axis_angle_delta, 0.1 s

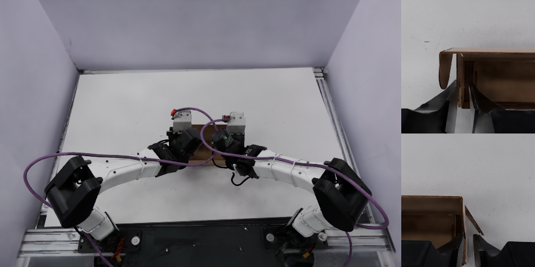R 306 -107 107, 83 -4 -56, -4 -100 2, 12. L 311 67 114, 83 1 -56, 0 -100 -1, 12. Camera -176 -4 969, 52 0 -85, -2 -100 -1

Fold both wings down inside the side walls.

right position: 0.0 0.0 0.0; gripper: 1.2
left position: 0.0 -0.1 0.1; rotation: 0.05 -0.72 -0.69 0.4; gripper: 1.1
